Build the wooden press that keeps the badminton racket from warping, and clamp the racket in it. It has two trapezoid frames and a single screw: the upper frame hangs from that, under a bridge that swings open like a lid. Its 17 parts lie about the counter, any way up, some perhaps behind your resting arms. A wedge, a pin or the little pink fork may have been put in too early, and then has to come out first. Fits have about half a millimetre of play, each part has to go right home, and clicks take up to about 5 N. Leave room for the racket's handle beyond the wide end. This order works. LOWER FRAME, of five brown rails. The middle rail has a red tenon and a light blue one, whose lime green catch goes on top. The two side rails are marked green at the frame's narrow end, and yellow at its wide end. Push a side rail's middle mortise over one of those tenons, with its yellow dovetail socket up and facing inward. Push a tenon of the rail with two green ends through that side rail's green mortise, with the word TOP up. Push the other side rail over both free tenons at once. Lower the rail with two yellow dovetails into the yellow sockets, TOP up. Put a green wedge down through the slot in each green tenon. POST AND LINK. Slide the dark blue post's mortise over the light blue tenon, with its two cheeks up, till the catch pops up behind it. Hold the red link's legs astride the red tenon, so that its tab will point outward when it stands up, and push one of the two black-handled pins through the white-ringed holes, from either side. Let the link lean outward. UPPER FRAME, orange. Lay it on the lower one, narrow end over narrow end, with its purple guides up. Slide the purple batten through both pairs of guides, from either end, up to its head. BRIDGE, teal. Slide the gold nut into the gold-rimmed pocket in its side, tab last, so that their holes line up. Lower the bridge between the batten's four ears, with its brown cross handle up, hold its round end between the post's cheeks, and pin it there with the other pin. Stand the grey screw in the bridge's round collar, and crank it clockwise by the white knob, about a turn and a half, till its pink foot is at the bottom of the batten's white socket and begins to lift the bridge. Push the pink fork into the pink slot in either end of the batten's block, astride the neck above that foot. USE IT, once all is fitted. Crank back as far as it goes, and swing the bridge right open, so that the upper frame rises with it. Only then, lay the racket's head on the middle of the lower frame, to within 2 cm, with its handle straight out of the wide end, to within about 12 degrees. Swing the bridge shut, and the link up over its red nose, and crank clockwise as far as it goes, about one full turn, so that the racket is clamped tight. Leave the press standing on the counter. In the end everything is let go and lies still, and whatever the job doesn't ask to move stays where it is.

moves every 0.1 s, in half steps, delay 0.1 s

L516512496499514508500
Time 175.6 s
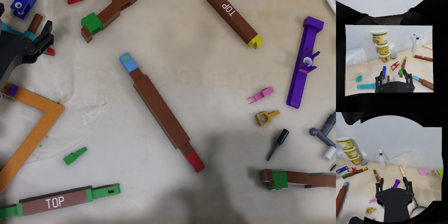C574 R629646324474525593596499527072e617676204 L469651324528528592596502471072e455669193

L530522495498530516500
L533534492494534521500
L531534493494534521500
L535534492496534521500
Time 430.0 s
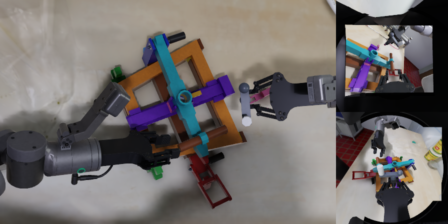C574 R566671299415552500487477596020e668610238 L536679277596525515529434431035e422615224

R440472504491512527490
R454480499492508519490
R453480497492508521490
R444474502491512527490
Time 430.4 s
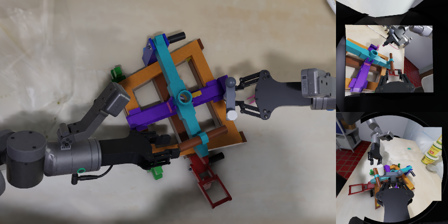C574 R556667300408538505497482598020e666613240 L536679277596525515529434431035e422615224

R453482497492506521490e491530507
R461484496494504517490e490530505
R462482502494508517490
R462484498494506517490
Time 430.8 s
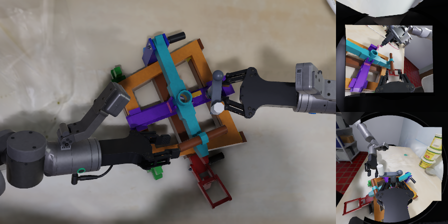C574 R548663300404525509506487599020e665617241 L536679277596525515529434431035e422615224

R468486497496504515490
R480492498497502508490
R488502499499502506490
R490506501
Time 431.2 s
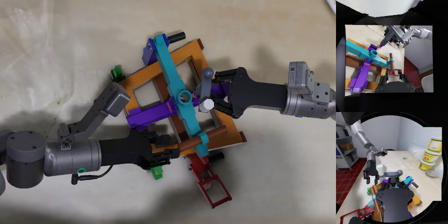C574 R543661300402518512510491599020e663620243 L536679277596525515529434431035e422615224

R490510501498502504490
R492510501
R492512501498500504490
R492510501
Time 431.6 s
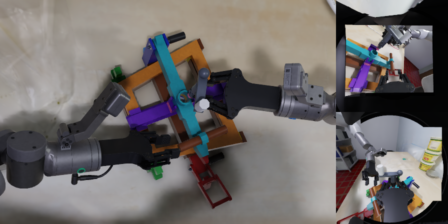C574 R541663301402515513512492599020e662622244 L536679277596525515529434431035e422615224

R492510501498500502490
R496504500
hold
hold
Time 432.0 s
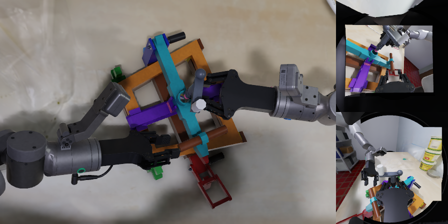C574 R540665301402514513512493599020e661623245 L536679277596525515529434431035e422615224

hold
R500504500500498504490
R500510498503496506490
R500520498
R500524498
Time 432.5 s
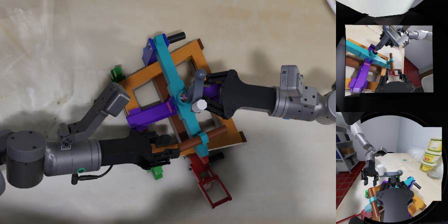C574 R540666301401511512511492599020e660625245 L536679277596525515529434431035e422615224

R498526500
R498524500
R498516498
R500512498
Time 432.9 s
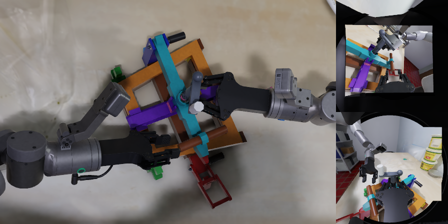C574 R540670301401511511511492599020e658627246 L536679277596525515529434431035e422615224

R498512498
R498514498
R498514498
R500516500
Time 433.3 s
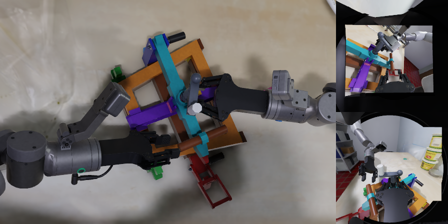C574 R540672301401511511510492599020e658628247 L536679277596525515529434431035e422615224

R500518500
R500508500
R500504498
hold
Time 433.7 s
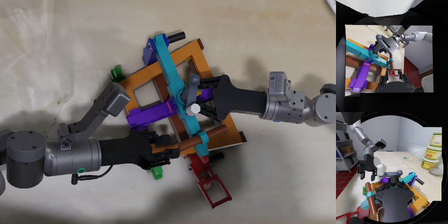C574 R540675302401511511510492599020e657629247 L536679277596525515529434431035e422615224

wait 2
R500506500
R500510500
R500514500
R500514502
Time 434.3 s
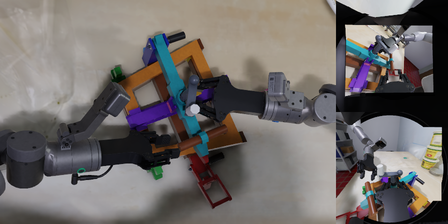C574 R540676302401511511510492599020e656629247 L536679277596525515529434431035e422615224

R500516502
R500512502
R500506500
hold
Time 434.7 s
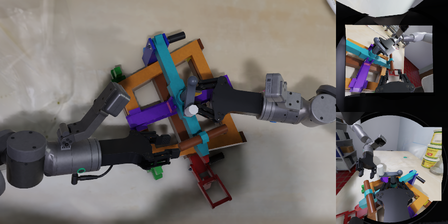C574 R540678302401511511510492599020e656630248 L536679277596525515529434431035e422615224

hold
hold
R500500500500500500515 L502502500496498498500
R500500500500500500515 L504506502494494499500
R500500500500500500512 L504506500
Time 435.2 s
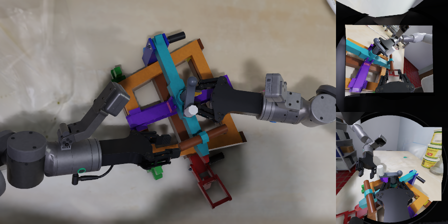C574 R540678302401511511510492599027e656630248 L536679277595525516529433432035e422615224

L504500498
R526496497
R551492492500498498500
R544476493501494488500
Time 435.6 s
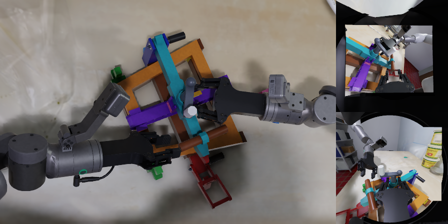C574 R543678301401512510509492599033e657629247 L536680277595525517530432433035e422615224

R517458490504486479500
R497440488507480473500
R491438491509480471500
R492454497508488483500e504476504
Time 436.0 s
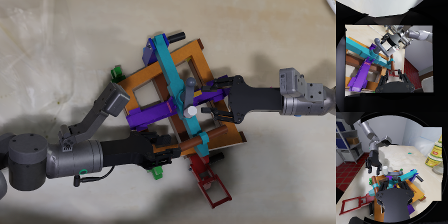C574 R546671298404528501498490600033e661621245 L536680277595525517530432433035e422615224

R493464495506488483500e499482506
R495472488504486477500
R491466493506488483500
R489474493506486481500
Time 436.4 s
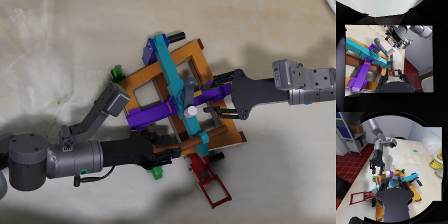C574 R545665297409541493487488598033e660616248 L536680277595525517530432433035e422615224

R491484489506484477500
R491482493506486483500
R493490493504486481500
R493496493504486477500
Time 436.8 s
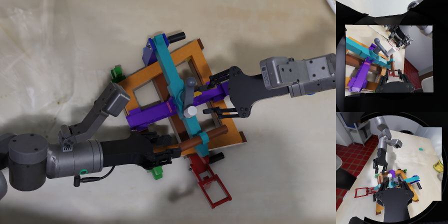C574 R544662295417553486476488596033e658611252 L536680277595525517530432433035e422615224

R491494493504486481500
R493496493504486481500
R493500493506486477500
R491498493506486479500
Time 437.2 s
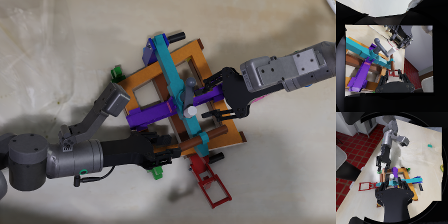C574 R542662293427565479464490593033e653607257 L536680277595525517530432433035e422615224

R494496497503492490500e483494514
hold
hold
hold
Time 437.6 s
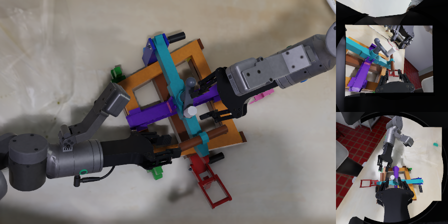C574 R541662292433571477459491591033e650605260 L536680277595525517530432433035e422615225

hold
R496514498 L514506502
R492524497 L526508503
R489528495 L528508503
R494516497 L515506504
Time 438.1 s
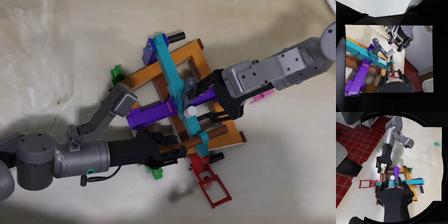C574 R541664292433571477459491591033e649606260 L540680277595525517530432433035e423616227

R496514496 L513506505
R494514499 L513506507
R494514497 L513504505
R494512499 L511504505
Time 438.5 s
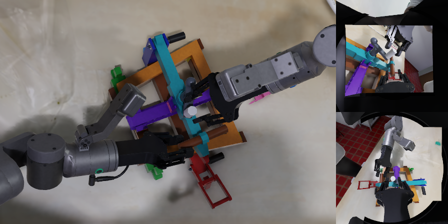C574 R540667291433571477459491591033e649607261 L543681278595525517530432433035e425618230

R496512498 L511504505
R496512496 L511504505
R496512496 L511504507500500498500
R496508498502500500474 L505504506500500498472
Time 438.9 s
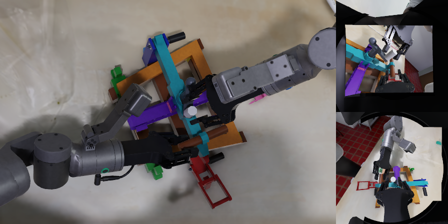C574 R539669291433571477459491591033e648608261 L546682278595525517530431433035e426618232

R498504498502500500474 L500502504500500500472
R498500498500500500483 L498500502500500500482
R498500500500500500490 L498498502500500500492
R498500500500500500490 L500498502502500500492
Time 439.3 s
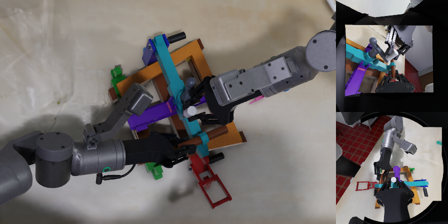C574 R539670291433571478459490591018e648608261 L546683278595525516529431434017e426619233

R500500500500500500490 L500498502502500500491
L500498502
hold
hold
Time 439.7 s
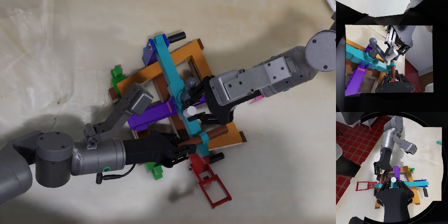C574 R538670291433571478459490591018e648609261 L546683278595525516529431433017e426619233

hold
R484500504
R469500509
R464498518
R467498526
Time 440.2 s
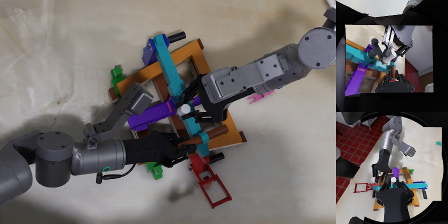C574 R535670292433571478459490591018e645609263 L546682278595525516529431433017e426619233

R475498533
R480498536
R488498539
R495498543
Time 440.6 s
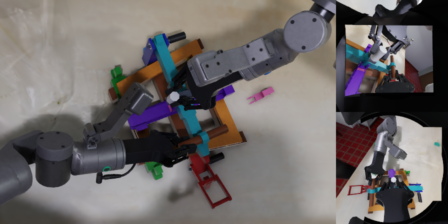C574 R530670298433571477459491591018e639609267 L546682278595525517529432433017e426619233

R504496542
R512496541
R522496536
R528498533
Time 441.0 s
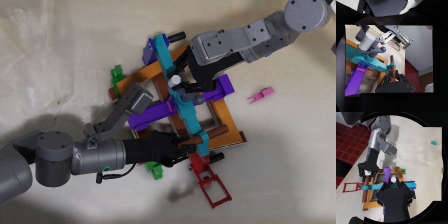C574 R532669305433571477459491591018e636609269 L546682278595525516529432433017e426619233

R533498525
R536500520
R539500510
R543502503
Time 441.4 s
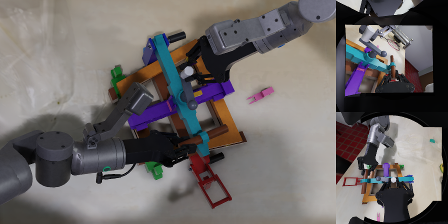C574 R538670309433571477459491591018e637609268 L546682278595525517529432433017e426619233

R541502492
R537502486
R532504476
R527504471
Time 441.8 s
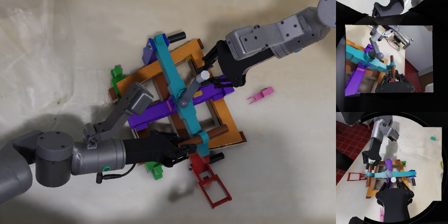C574 R546670307433571477459491591018e643609265 L546682278595525517529432433017e426619233

R518504464
R512504462
R502504460
R494504458
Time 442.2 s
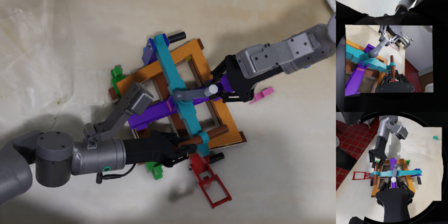C574 R549671301433571478460490591018e649609260 L546682278595525516529432433017e426619233

R483504458
R478502462
R471502469
R465500476
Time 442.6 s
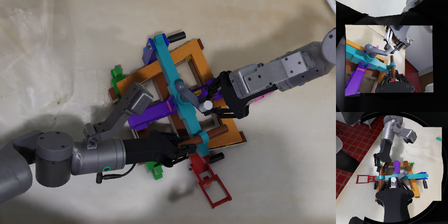C574 R546672294433571478460491591018e651609259 L546682279595525517529432433017e426619233

R460500484
R457498491
R456498503
R459496510
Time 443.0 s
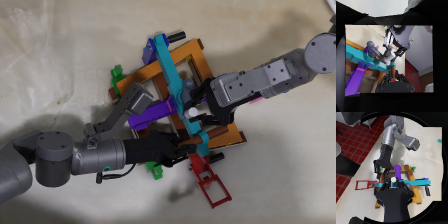C574 R539673291434571477459491591018e648609261 L546682278595525517529432433017e426619233

R475496509500500502504
R479496512500500502490
R478496516500500502493
R478496518500500500493
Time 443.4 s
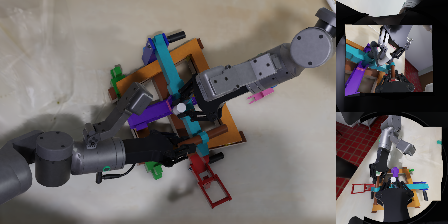C574 R534672293433571477459491591018e644610264 L546682278595525516529432433017e426619233

R487496511500500500493
R493496509
R493496511
R494496515
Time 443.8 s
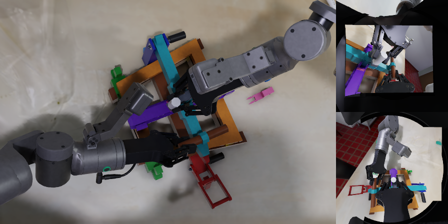C574 R532672295433571477459491591018e641610266 L546682278595525517529432433017e426619233

R494496515
R494496515
R494498515
R495498511
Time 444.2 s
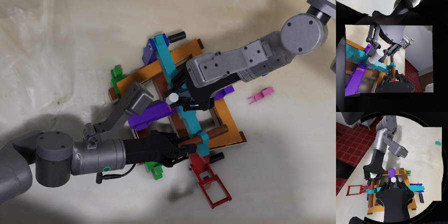C574 R531672297433571477459491591018e639610267 L546682278595525517529432433017e426619233

R499498506
R498498504
hold
hold
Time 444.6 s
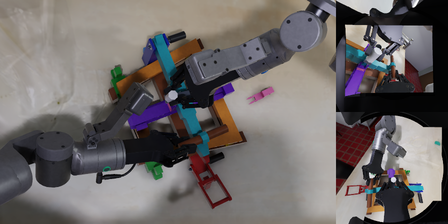C574 R530672298433571477459491591018e638610267 L546682278595525517529432433017e426619233

hold
hold
R498498516 L498500500
R495498533 L498498500
R502498538 L498498500
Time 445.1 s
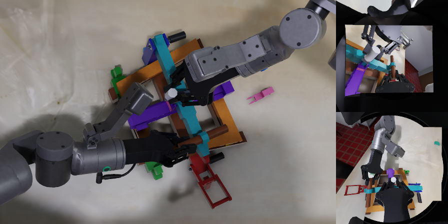C574 R530672300433571477459491591018e637610268 L546682278595525516529432433017e426619233

R507498531 L498500498
R509498525 L498500498
R506500515
R507500513
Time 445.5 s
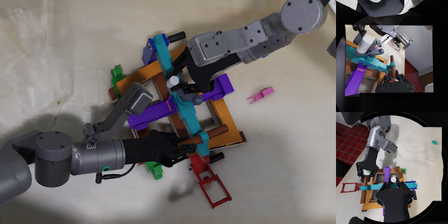C574 R531672305433571477459491591018e635610269 L546682279595525517529432433017e426619233

R509500511 L498500498
R511500513
R513500513
R516500514
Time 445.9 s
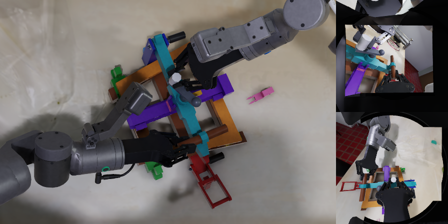C574 R532671307433571477459491591018e635610269 L546682278595525517529432433017e426619232

R515502512
R511502509
R507502505e500490502
R505502506e498490502
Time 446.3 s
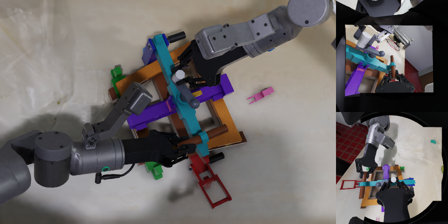C574 R534671308433570477459491591018e635610269 L546682278595525517529432433017e426619232

R504502504
R502502504
R502502504
R502502504
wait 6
R500500500498500500515
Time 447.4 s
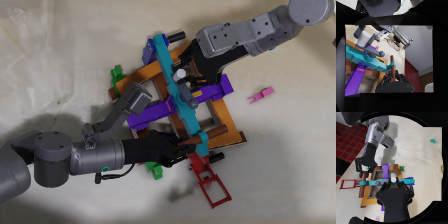C574 R534672309433571477459491591018e635609269 L545682278595525517529432433017e426619232

R500500500498500500515
R499500494498500500511
R497500490
R497498494
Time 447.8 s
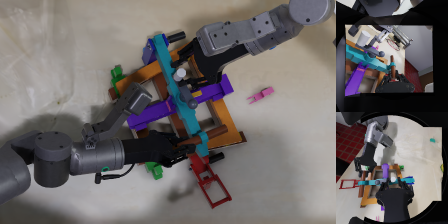C574 R534672309433571478460491591032e635609269 L545682278595525517529432433017e426619232

hold
hold
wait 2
R510474503
R521448506
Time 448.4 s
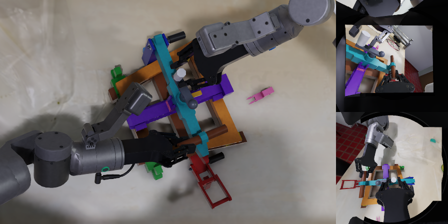C574 R534671308433571477460492591032e635608269 L545682278595525517529432433017e426619232

R542448516504500496500
R558466516505500491500
R566500513505500487500
R565526509504500485500
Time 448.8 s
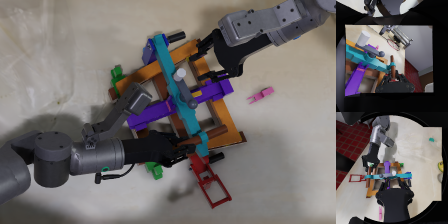C574 R543664310436574477459492591032e639604267 L545682278595525517529432433017e426619232

R561538506504498485500
R561538506505500487500
R563538507504500485500
R563538507504500485500e515482490
